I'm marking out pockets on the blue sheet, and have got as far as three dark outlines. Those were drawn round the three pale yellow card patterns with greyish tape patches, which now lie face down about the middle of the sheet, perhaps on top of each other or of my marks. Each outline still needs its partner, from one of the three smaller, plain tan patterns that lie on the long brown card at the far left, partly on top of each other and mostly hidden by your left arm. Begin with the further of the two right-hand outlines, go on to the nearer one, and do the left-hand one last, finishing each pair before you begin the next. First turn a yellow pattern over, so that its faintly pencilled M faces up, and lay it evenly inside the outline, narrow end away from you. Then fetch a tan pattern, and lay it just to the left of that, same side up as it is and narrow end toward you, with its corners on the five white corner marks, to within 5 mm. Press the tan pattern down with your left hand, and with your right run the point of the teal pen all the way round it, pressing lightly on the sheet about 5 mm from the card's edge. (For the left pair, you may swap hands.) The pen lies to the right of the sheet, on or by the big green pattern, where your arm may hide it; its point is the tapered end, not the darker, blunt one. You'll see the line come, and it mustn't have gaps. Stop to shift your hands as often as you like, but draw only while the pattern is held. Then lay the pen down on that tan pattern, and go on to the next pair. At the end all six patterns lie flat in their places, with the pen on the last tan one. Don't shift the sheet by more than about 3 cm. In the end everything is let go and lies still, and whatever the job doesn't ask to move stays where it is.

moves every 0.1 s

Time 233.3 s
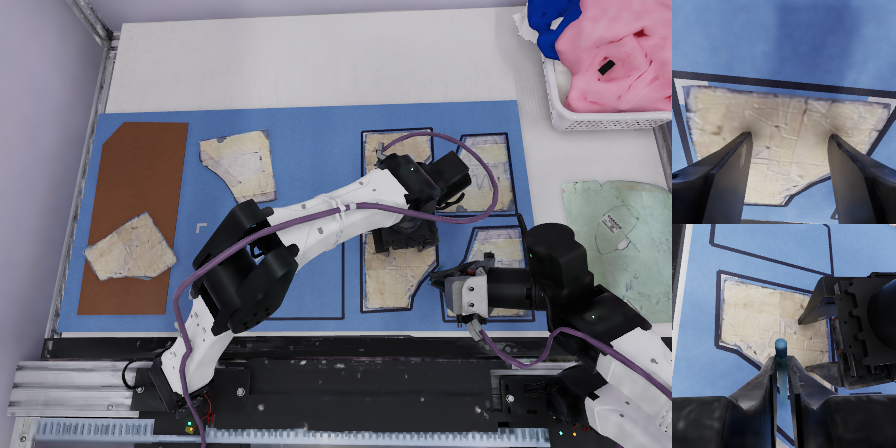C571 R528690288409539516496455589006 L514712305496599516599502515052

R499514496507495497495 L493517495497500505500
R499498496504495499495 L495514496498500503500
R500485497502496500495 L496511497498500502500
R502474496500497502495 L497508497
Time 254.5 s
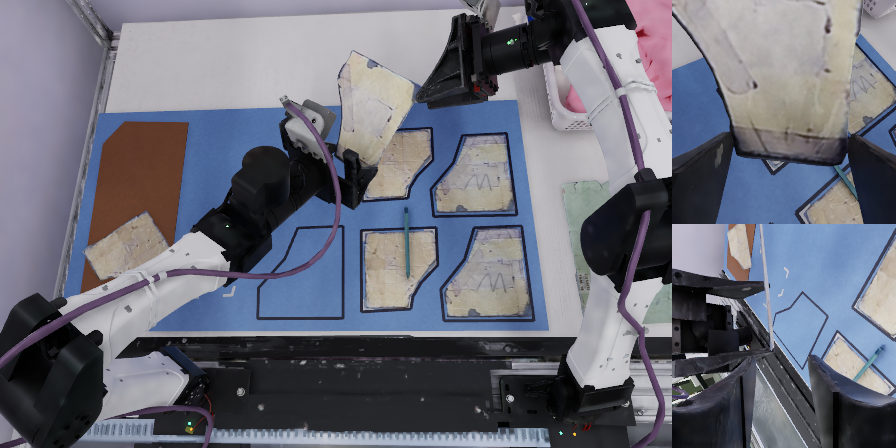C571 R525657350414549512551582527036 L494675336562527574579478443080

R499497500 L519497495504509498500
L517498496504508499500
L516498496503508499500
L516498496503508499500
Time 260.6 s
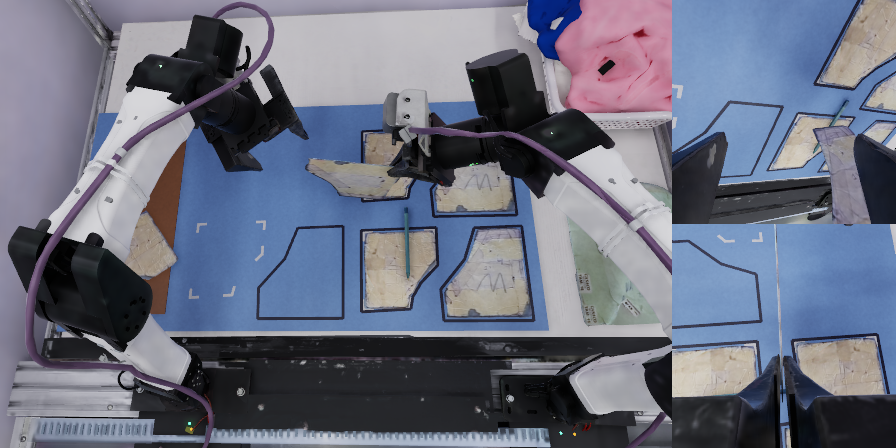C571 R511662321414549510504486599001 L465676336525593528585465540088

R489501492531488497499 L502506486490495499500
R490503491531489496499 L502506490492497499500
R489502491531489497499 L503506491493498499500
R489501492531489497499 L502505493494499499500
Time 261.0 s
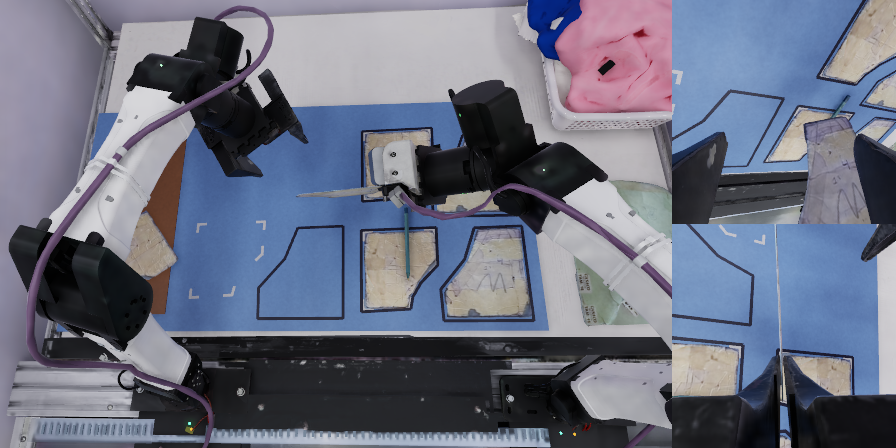C571 R507663315414549510489462592001 L466676334525594524583467544088

R488500493532489497499 L502504495496499499500
R488500493531489497499 L502501497
R488500493531489497499
R488500493531489497499
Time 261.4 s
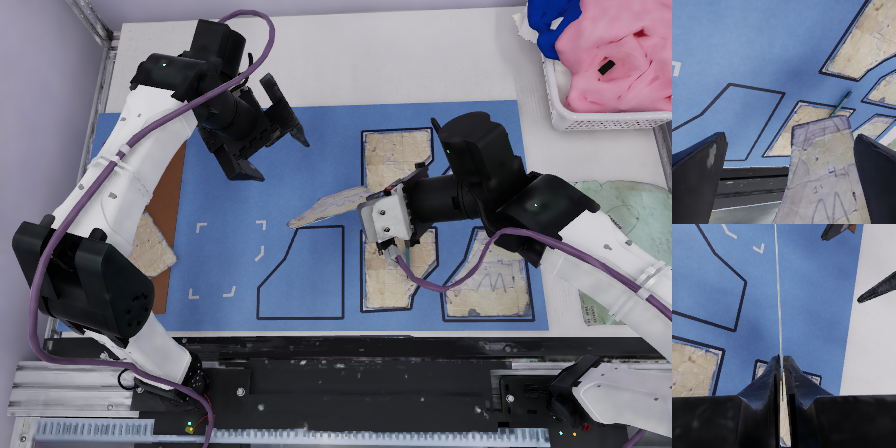C571 R503663310414549510475440576001 L466677332525594521583468546088

R488500494531489497499
R487500493531489497499
R487500494531489498499
R488500495530490498499
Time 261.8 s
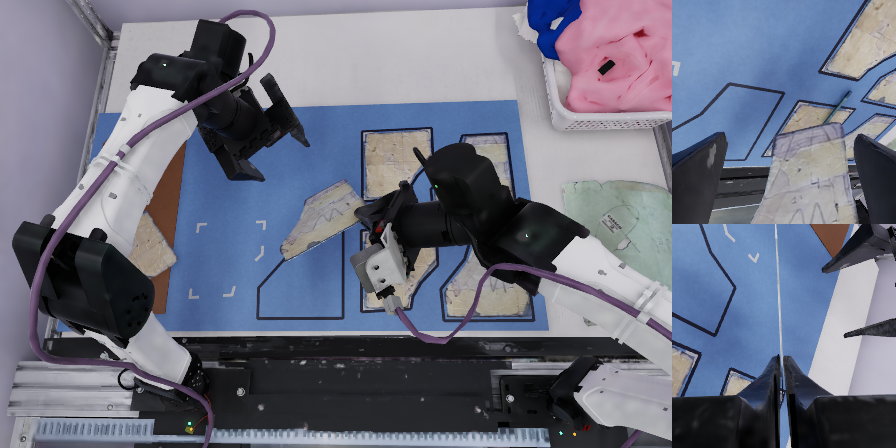C571 R499664305414549510463424554001 L466677332525594521583468546088

R492499500524494499499
R492497502522495500499
R493497503520496500499
R493498501519496500499
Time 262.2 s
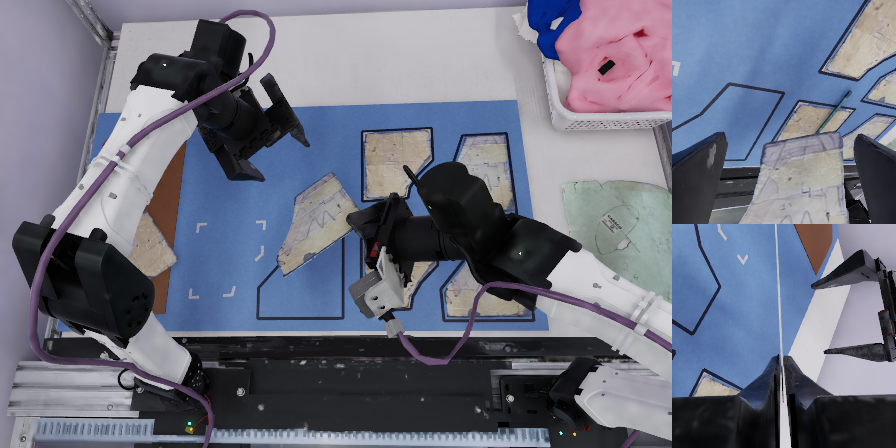C571 R497664303413549511458417536001 L466677332525594521583468546088

R493498500517496500499
R493498503516497500499
R492498505516497500499
R491499506516497500499
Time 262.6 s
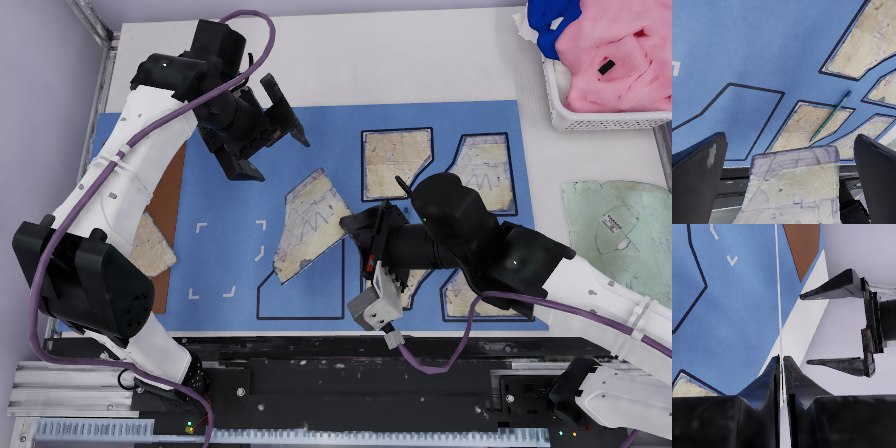C571 R494663302413548512455413523001 L466677332525594521583468546088

R493501506512498500499
R496503506508500500499
R498505507505501500499
R499506506503502500499
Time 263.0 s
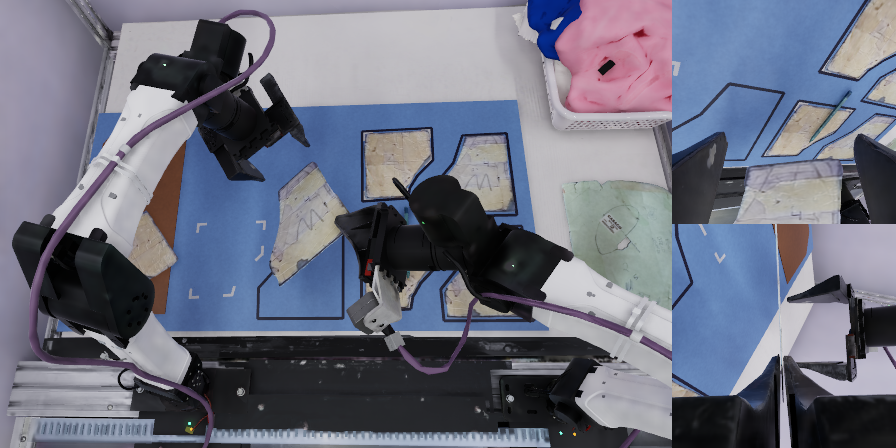C571 R493662302413547512455412515001 L466677332525594521583468546088

R499507506503502500499
R499507505502502500499
R499507505
R499504504
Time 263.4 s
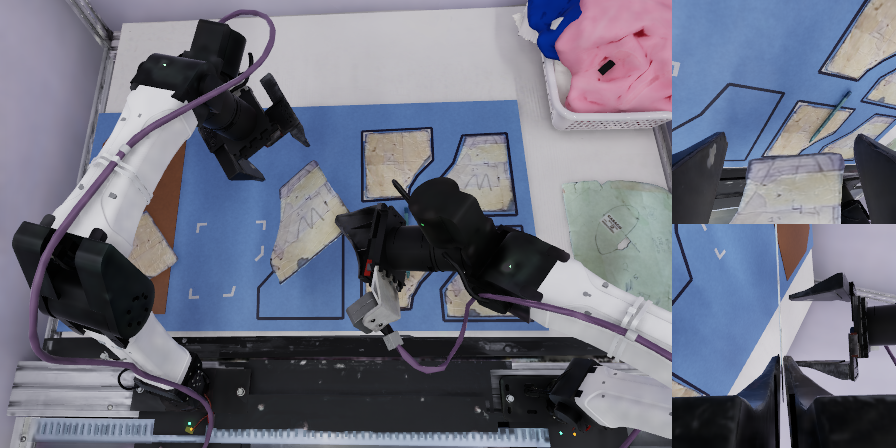C571 R493663303413547514455412514001 L466677332525594521583468546088

R499502503
hold
hold
hold
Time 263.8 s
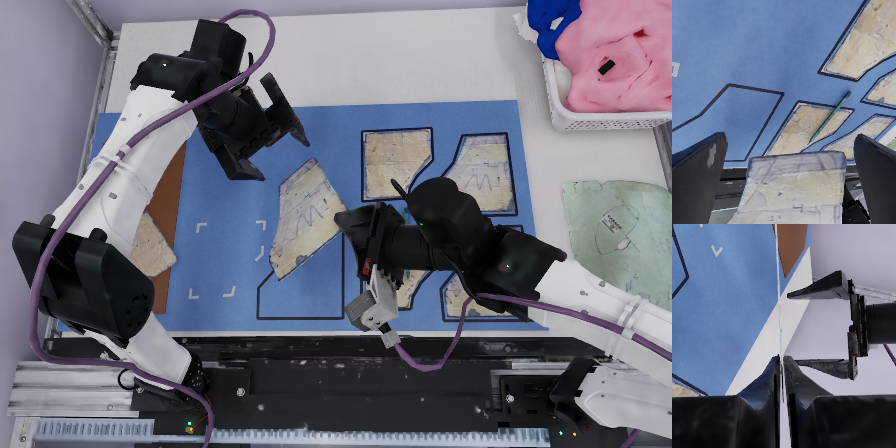C571 R493663304413546515456411514001 L466677333525594521583467546088

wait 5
L506505497
L512510494501501500500
L514512492
L511507493
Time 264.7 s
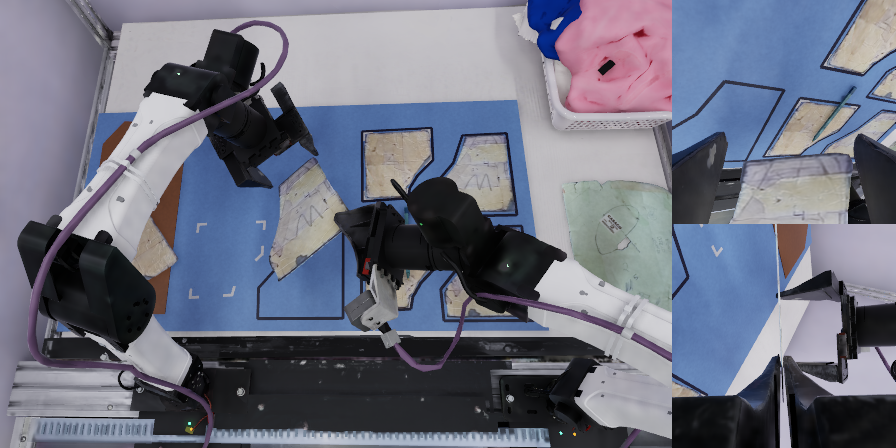C571 R493663304413546515456411514001 L470680330526595520584468544088

L505499497
L501497501502497499500
L499497501501497499500
hold
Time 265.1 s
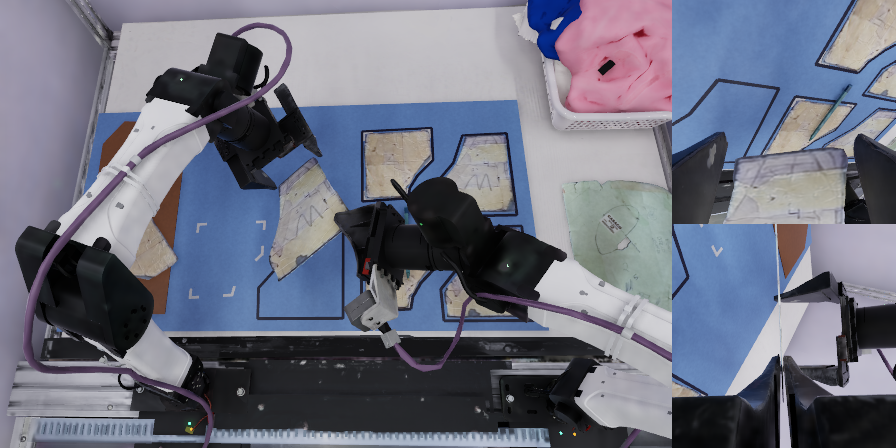C571 R493663304413546515456411514001 L471679329527594522584466543088

hold
L498501500
L498501500
L500500497
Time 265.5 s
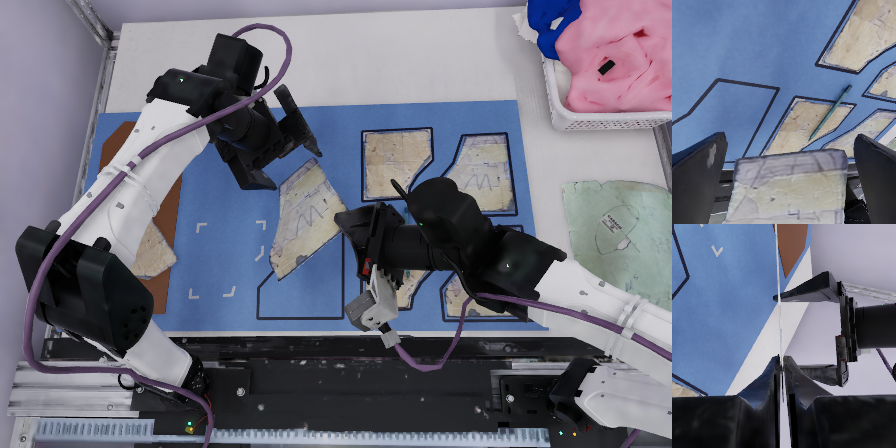C571 R493663304413546515456411514001 L471680329527594521583466544088

L501498494
L501497494
L503496493
L503496493
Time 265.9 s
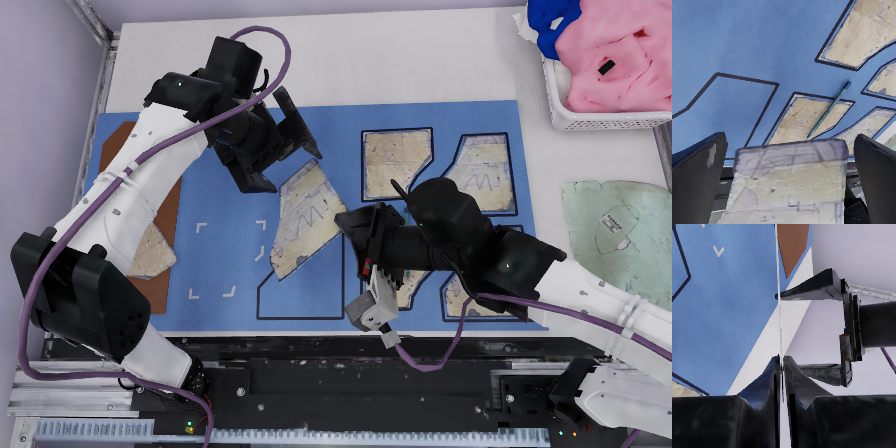C571 R493664303413547515455412514001 L471679328527594522582466545088

L503498493
L503498493
L502498493
L501499494
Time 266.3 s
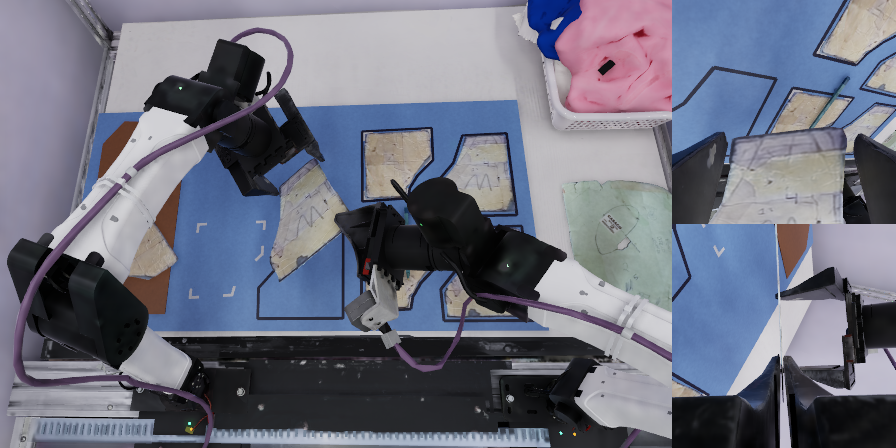C571 R493664303413547515455412514001 L472678326527594522582465545088

L500500495
L500501497
L500501498
L500502498
L500501498
L500501498
L500501498
L500501498
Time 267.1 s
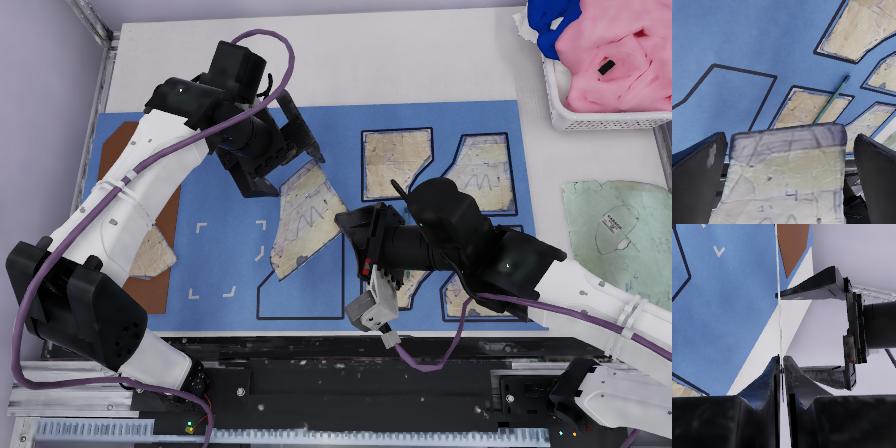C571 R493664303413547515455412514001 L472678325527594522583465545088

L499501498
L499501498
hold
hold
hold
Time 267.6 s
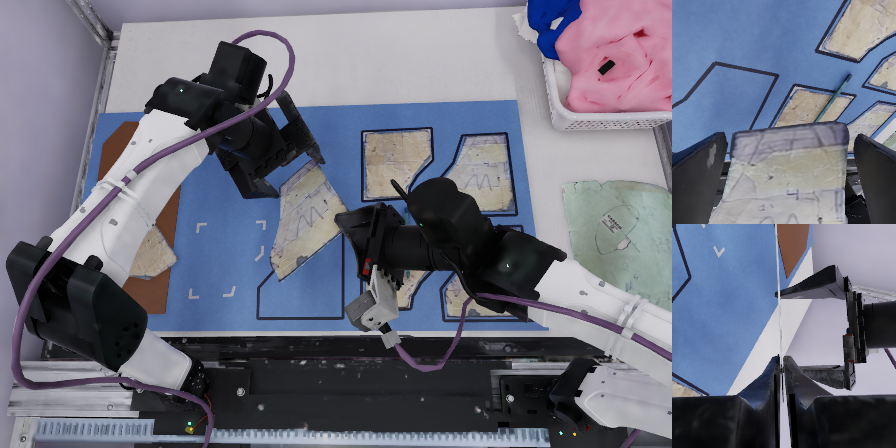C571 R493664303413547515455412514001 L472678325527594522583466545088

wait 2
L500501500500500500493
L500501500500500500493
L500500501500500500486
L500499501500500500486
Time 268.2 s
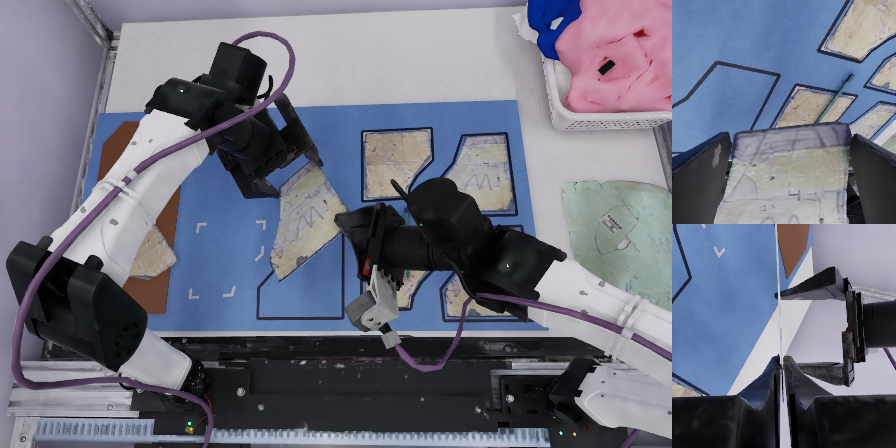C571 R493664303413547515455412514001 L472678325526594521583467545082

L501499501500500500486
L500499501500500500493
L501499501500500500493
L501499501500500500493
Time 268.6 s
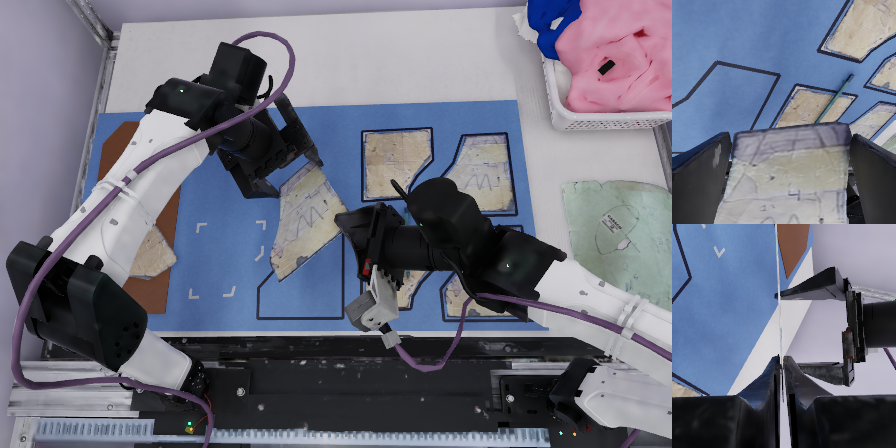C571 R493664303413547515455412514001 L472678325526594521583467545082

hold
hold
hold
hold
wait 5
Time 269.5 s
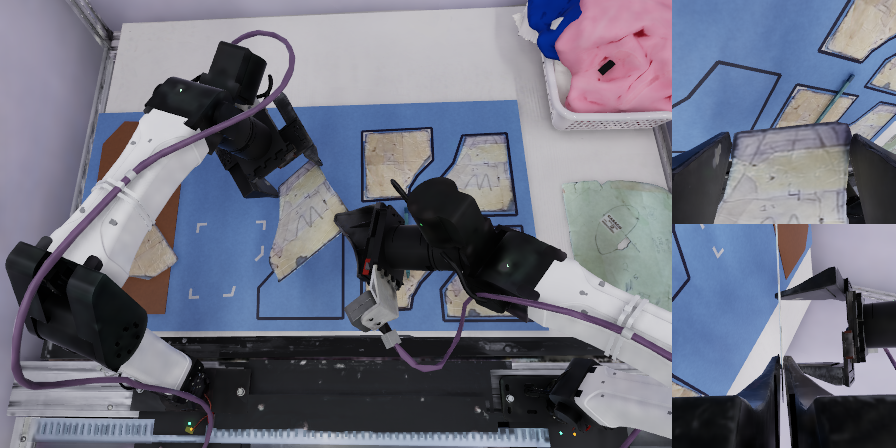C571 R493663303413546515456411514001 L472678325526594521583467545082

L501501502
hold
L501501502
L501501502
L501501502
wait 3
R500500500500500499524
R500500500500500499524
R500500500500500499521
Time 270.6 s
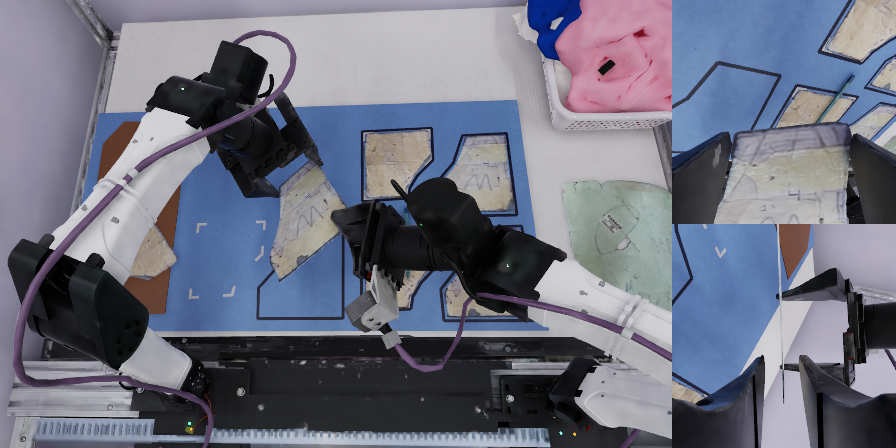C571 R493664303413547514455412514024 L472678325526594521583467546082

hold
R499498501
R499497501
R499497501
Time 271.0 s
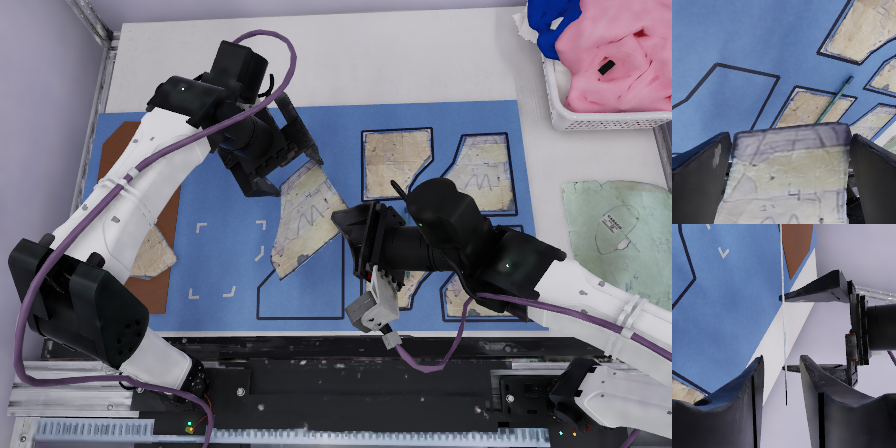C571 R493664303413548514454412515024 L472678325526594521583467546082

R504494500501501501540
R509491499501501501540
R521484497501501501530 L494502500
R532477495 L489505501
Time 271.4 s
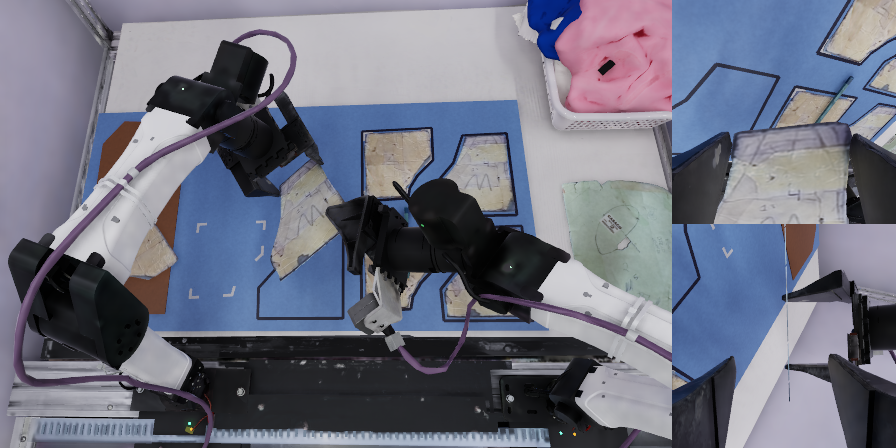C571 R495663302414548514454413515065 L472678326526594522583467545082

R543478495498506503469 L484510498506501502490
R549485496494511504468 L479515493511502504490
R538498495492509502477 L480513491511502504490
R532513497486513502500 L489506490517505507490
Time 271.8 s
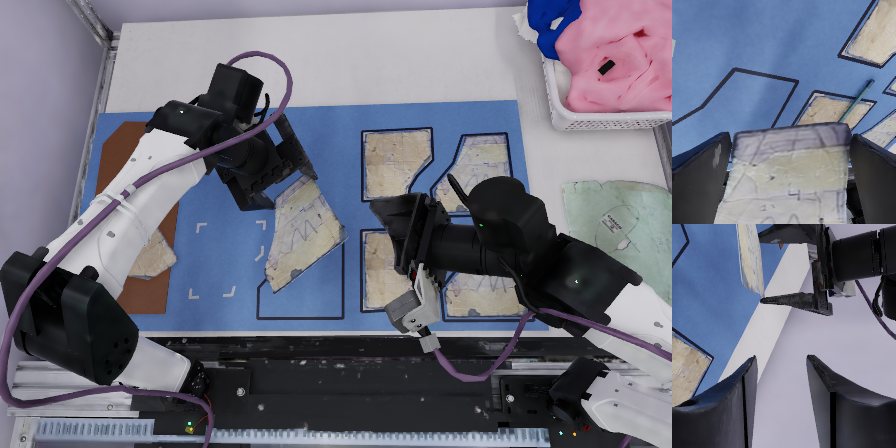C571 R508655303413544523459410518034 L469683322524594525584467543082

R527520501483517502500 L500504492521508509490
R527524504480522503500 L507513486520512514490
R528520508481526504500 L512516483518515516490
R527517511481528504500 L511518489517516517490
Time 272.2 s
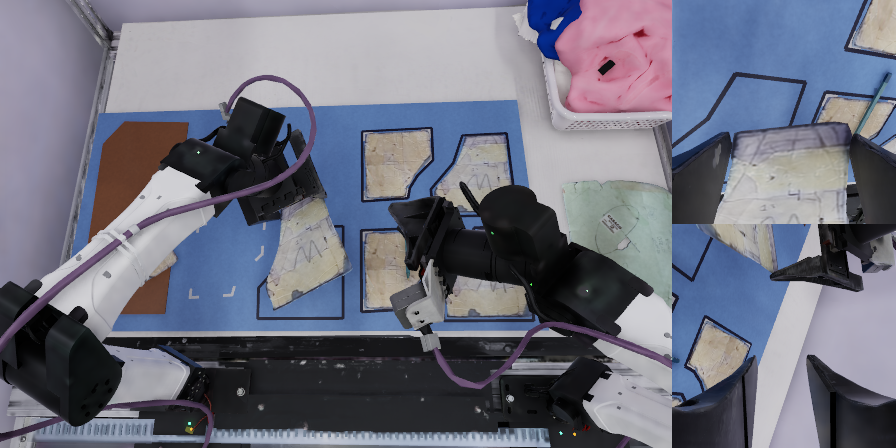C571 R514660303417547530465414537034 L472687317519591536592470527082

R526518513481529504500 L508521491516515518490
R524518514481529504500 L506524493514516518490
R524520514480529504500 L506525493513518518490
R523521513480530504500 L506531495511519517490
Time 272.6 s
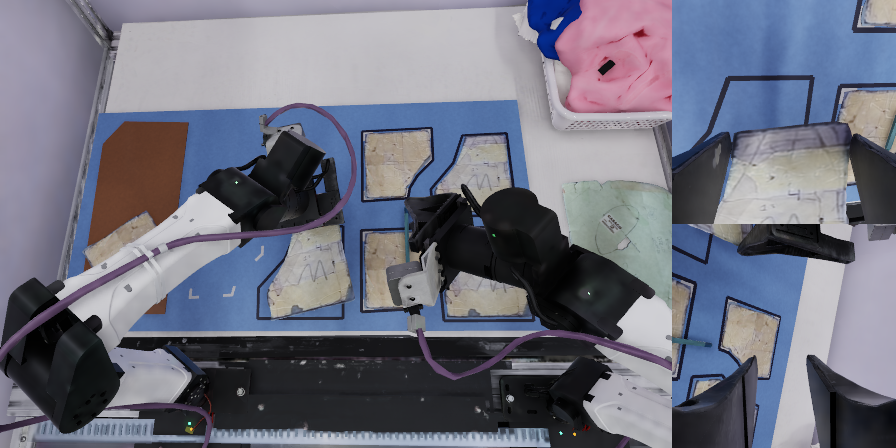C571 R519664305424550541479421557034 L477694313514589543598481507082

R522523513480530503500 L506538496510520518490
R520523513479530503500 L506547498507517517490
R518521513480529503500 L505551501506515515490
R516516513481529503500 L501536504505509510490
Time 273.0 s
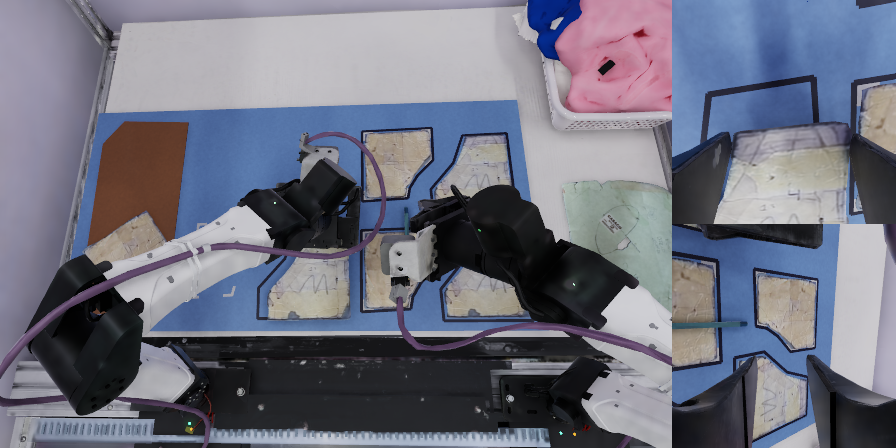C571 R523672307435559548494434575034 L480706311511589544599494489082

R515510514482529504500 L496521506505505506490
R513506515483530505500 L495507506505502504490
R513508514483530504500 L494503504504501503490
R513510513482530504500 L492505501502501504490
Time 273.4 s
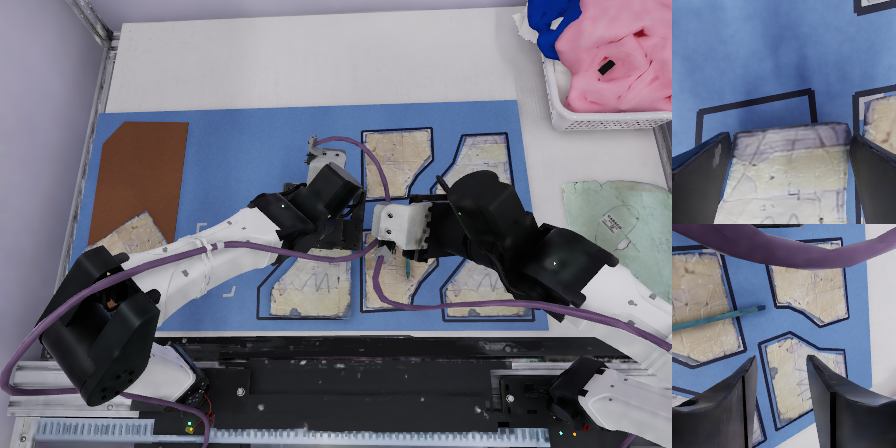C571 R525676310446567550514448584034 L481708313511588547599495486082

R513510512482529503500 L491505500502501504490
R513510512482529503500 L491505499501501504490
R512510511482529503500 L493503500501500503490
R511511510482529502500 L497500501
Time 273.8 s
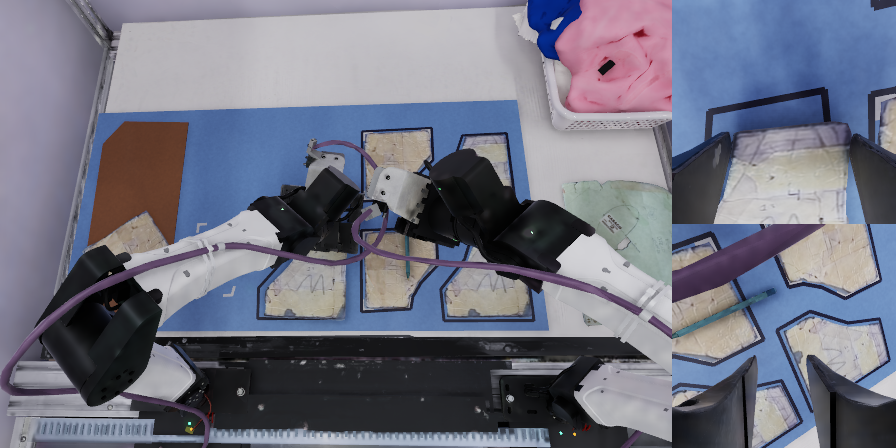C571 R526680313458576549534464587034 L479709313509588547599498485082

R510512509482529501500
R510512508482529501500
R510512507482529500500
R510512506482529500500
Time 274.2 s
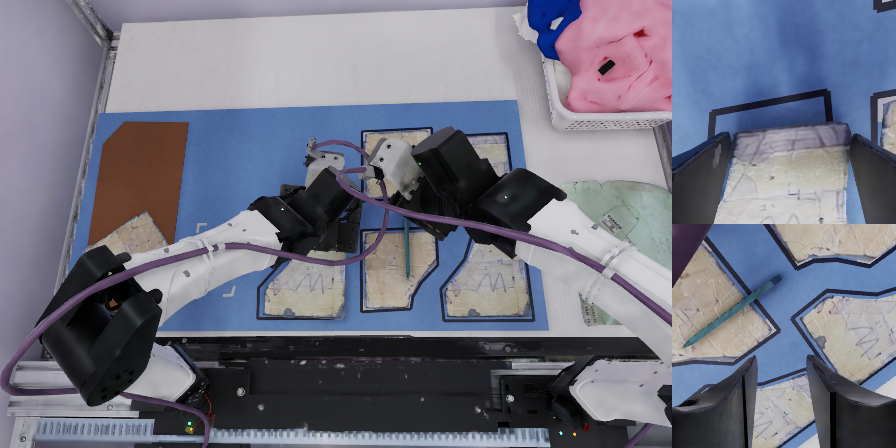C571 R527684315469585542554479582034 L479709313508588548599499485082

R509512506482529499500
R508513505482529499500
R508513504482529498500
R507513503482528498500
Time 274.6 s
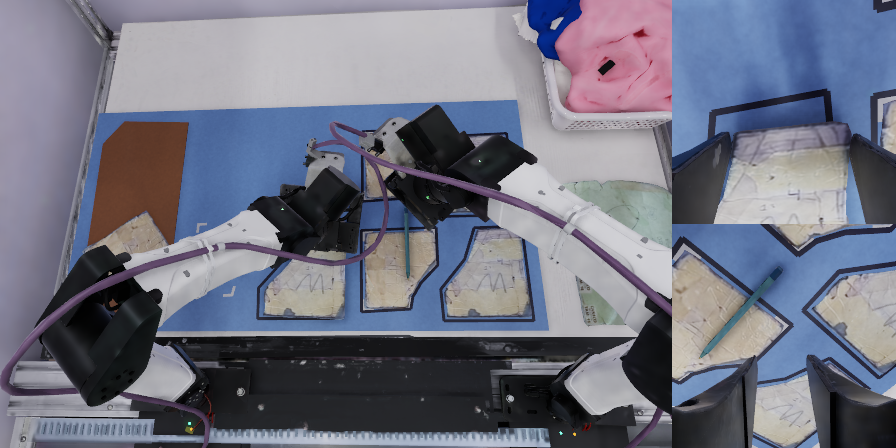C571 R526688318479592533572491569034 L479709313508588548599499485082

R506513502482528497500
R505513501482528497500
R504514500481528497500
R504514498481528496500
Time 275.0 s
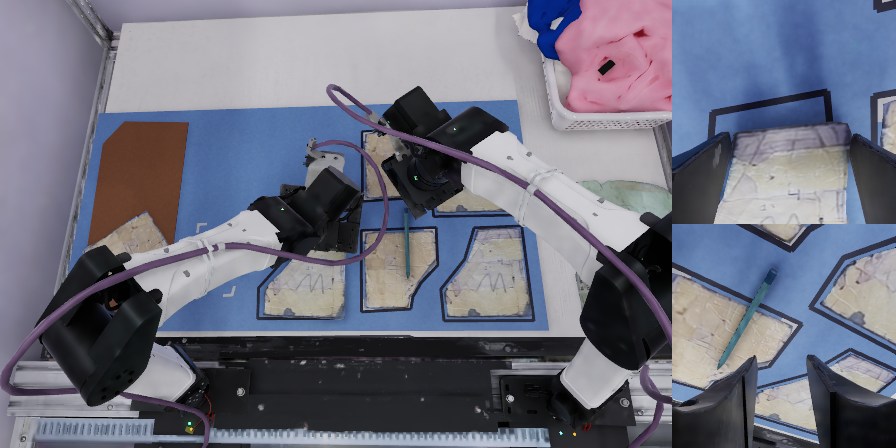C571 R525693320489597521586498552034 L479709313508588548599499485082

R503514497481528496500
R501515495480528496500
R500515494480528496500
R498516494480528495500
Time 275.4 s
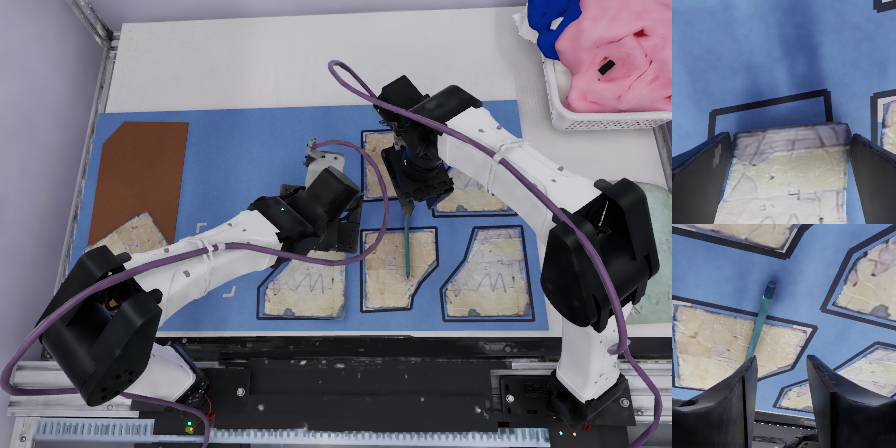C571 R523698322496600507595502530034 L479709313508588548599499485082

R498516493481527494500
R500511492485522495500
R501509490488517496500
R503506490491513497500
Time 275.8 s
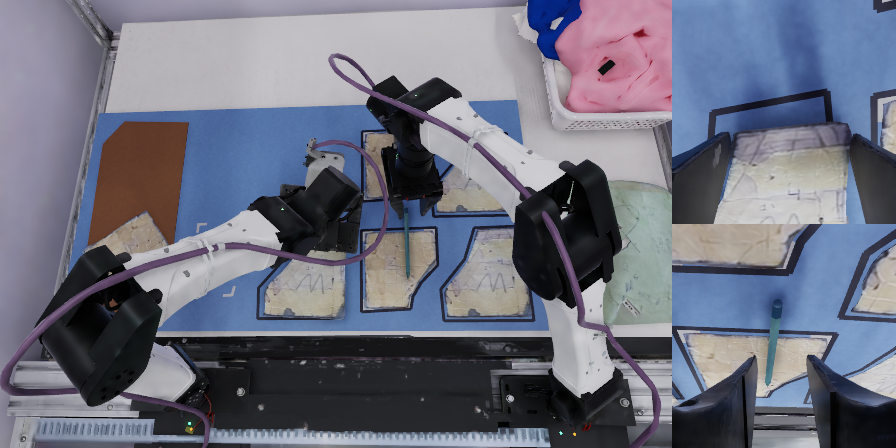C571 R521704322500600495599501513034 L479709313508588548599499485082

R502504493493511497500
R501506496494509497500
R501507496494509497500
R501507496494508497500
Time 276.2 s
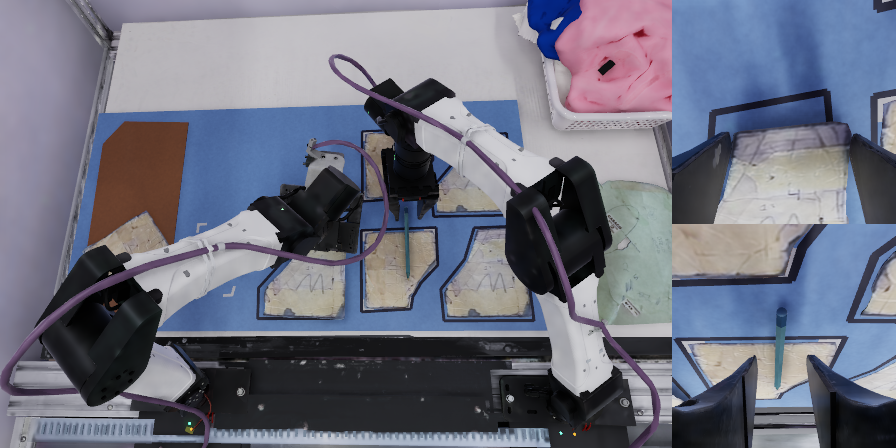C571 R520706322501600492600500507034 L479709313508588548599499485082

R502506495494508497500
R502503495495506498500
R503500495496505498500
R504498495496504499500
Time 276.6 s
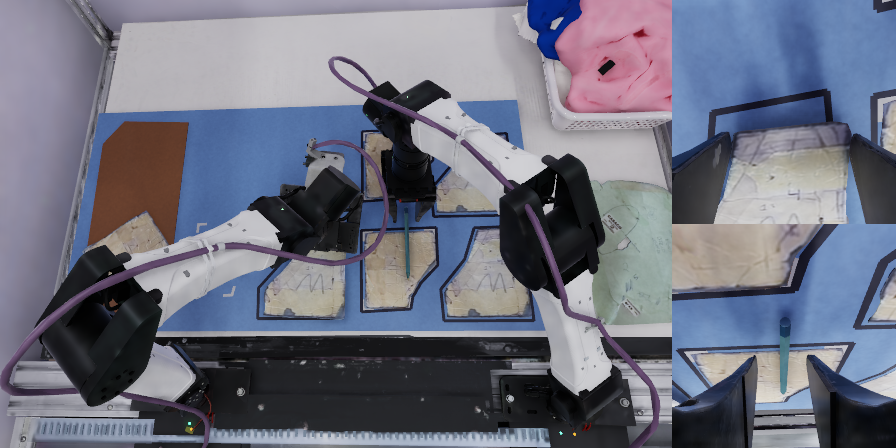C571 R519708321501599490600499504034 L479709313508588548599499485082

R505497495497504499500
R505497495497503498500
R505497496497503498500
R505498496497503498500
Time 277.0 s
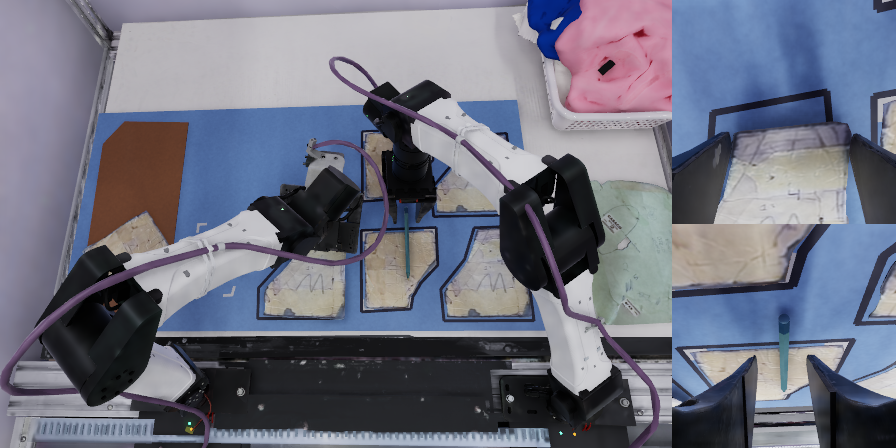C571 R519708321502599488600499502034 L479709313508588548599499485082

R504498498498502499500
R503499499
hold
hold
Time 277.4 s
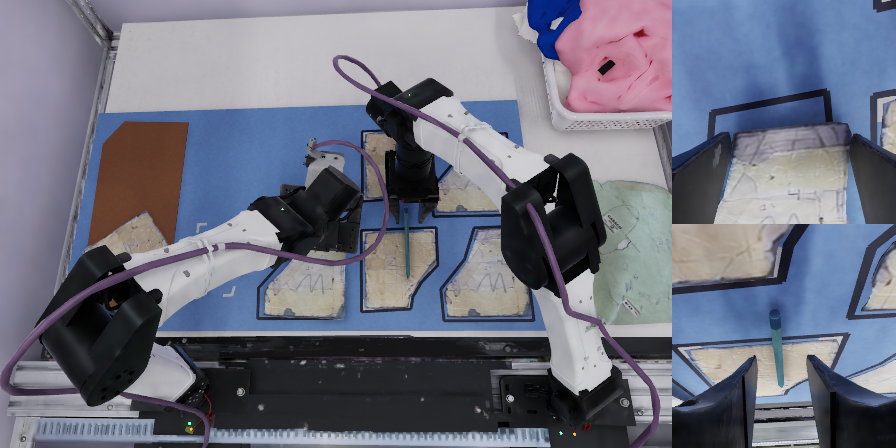C571 R520707320502599487600498501034 L479709313508588548599499485082

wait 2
L497502501499499500490
L495504503498498501490
L494505503498498501490
L493506504497497502490
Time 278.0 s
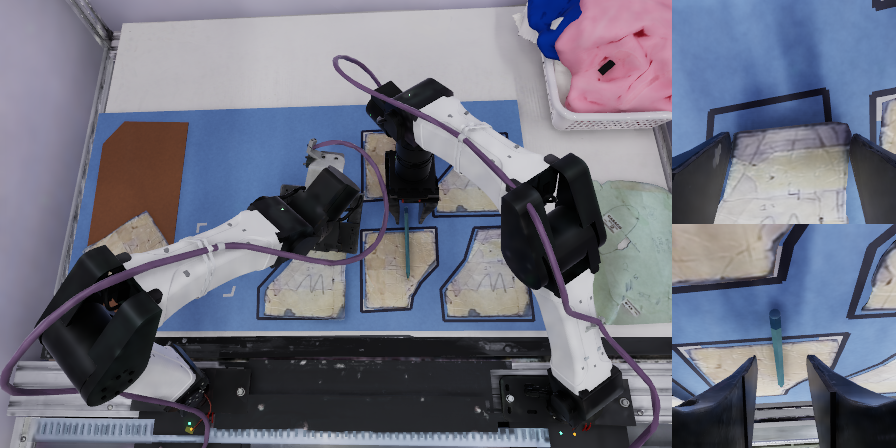C571 R520707320502599487600498500034 L479709313508588547599499485082

L491508505497497503490
L491509505497497503490
L492510505497497503490
L492512504496497503490
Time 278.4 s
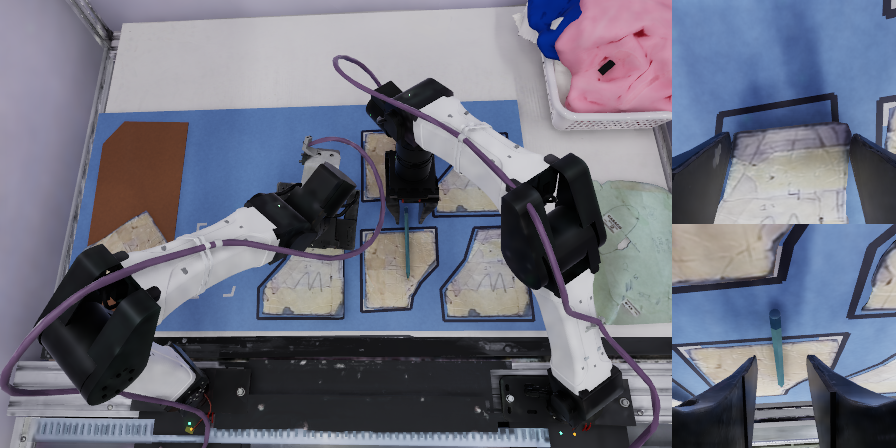C571 R520707320502599487600498500034 L478709314507588547599499487082

L493512503496497503490
L494511502497498503490
L496510501497498503490
L496509501497499503490
L496509501497499503490
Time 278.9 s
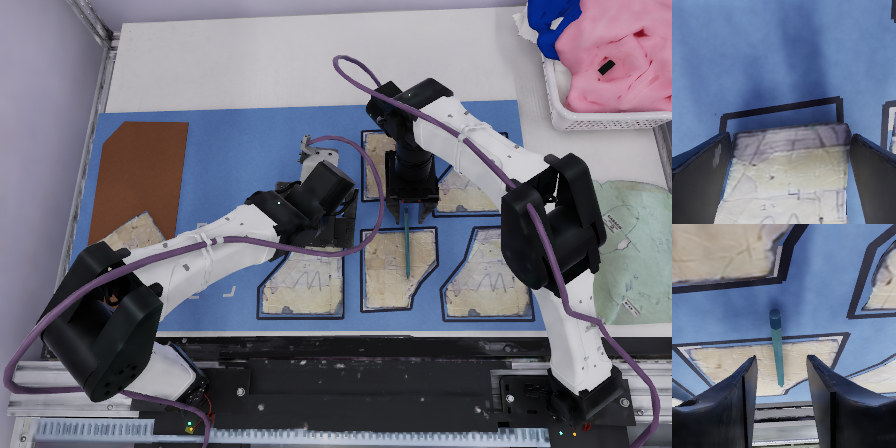C571 R520707320502599487600498500034 L477710315506588546599499488082

L496509501497499503490
L496509500498499502490
L497505500
L498502500
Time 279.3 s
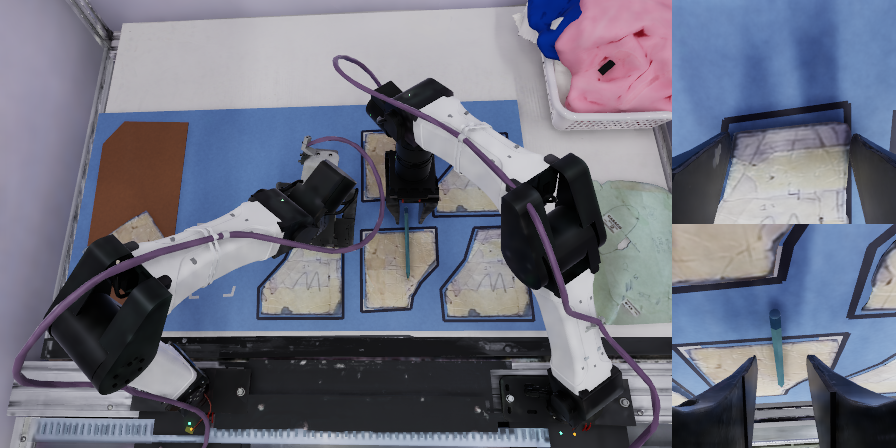C571 R520707320502599487600498500034 L476712315504590544599501489082

hold
hold
L499501500500500500514
L500501500500500500507
L500501500500500500506
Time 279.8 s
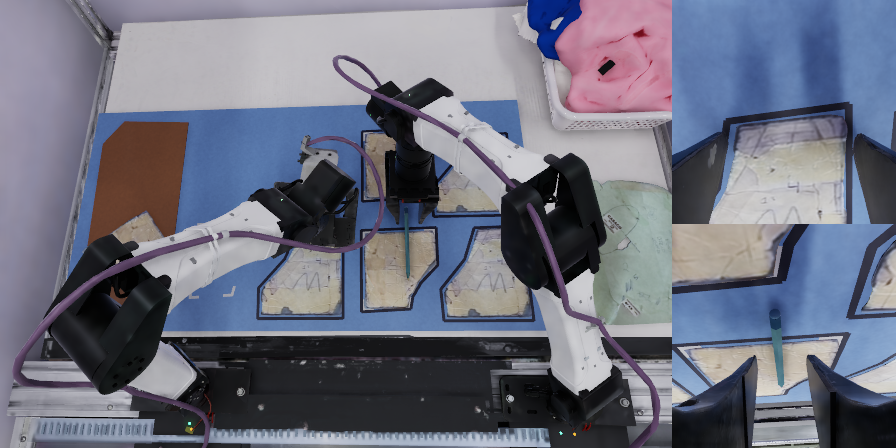C571 R520707320502599487600498500034 L476712315504590544599501489088

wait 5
L501492501502500498500
L503484503504500496500
L505473504507500494500
L506461506510500491500
